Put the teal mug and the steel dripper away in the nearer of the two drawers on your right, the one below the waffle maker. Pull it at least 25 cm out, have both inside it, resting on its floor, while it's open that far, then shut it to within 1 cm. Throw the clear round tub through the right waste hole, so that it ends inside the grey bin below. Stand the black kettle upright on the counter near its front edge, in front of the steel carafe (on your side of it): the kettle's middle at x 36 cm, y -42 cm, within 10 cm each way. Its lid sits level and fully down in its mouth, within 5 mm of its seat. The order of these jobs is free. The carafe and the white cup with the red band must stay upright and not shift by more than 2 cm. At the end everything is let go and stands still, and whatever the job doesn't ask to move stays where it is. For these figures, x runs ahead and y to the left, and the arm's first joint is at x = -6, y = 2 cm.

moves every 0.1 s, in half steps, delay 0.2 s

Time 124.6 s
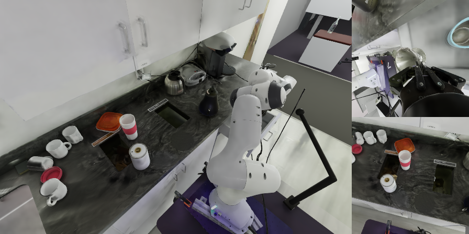C547 R637721438453584474572554543009e585617384

R501558546
R494530545
R492512544
R493506541507502502492
R494508539507502502492
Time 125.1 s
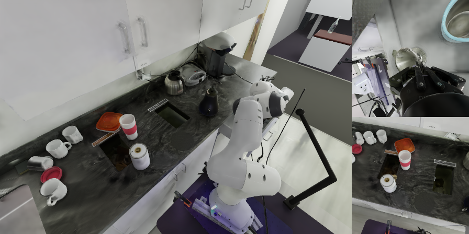C547 R641740439452584475574555539009e592631386

R494504537505502505492
R493504535505502503492
R493502533
R490502532
R490502532
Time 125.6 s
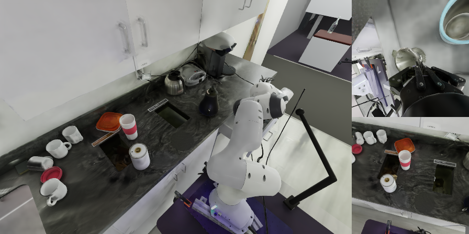C547 R641741440452584475574554540009e593632386

R490502532
R491502527
R491502521
R500500500500500500492
hold
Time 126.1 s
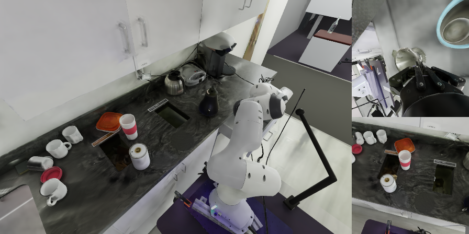C547 R641741442451584476574554539009e593634386

R501498498
hold
R501496498500500500527
R501496498500500500527
R514474504500500500526
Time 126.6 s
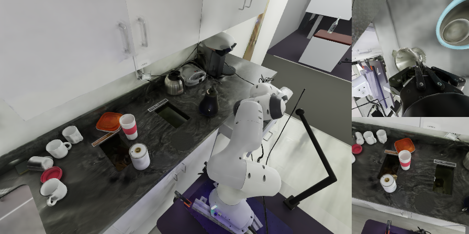C547 R641741442451584477574554539009e594634386

R529448513500500500517
R551412517499496488500
R566386514495492476491
R579380494489484453482
R581378477485478434483
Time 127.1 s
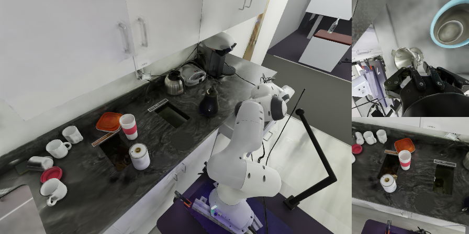C547 R645738444454586477576552540035e594634385

R577392470485474425485
R564408463487470425493
R570434445487464431485
R585456426483458434491
R596478406481458447492
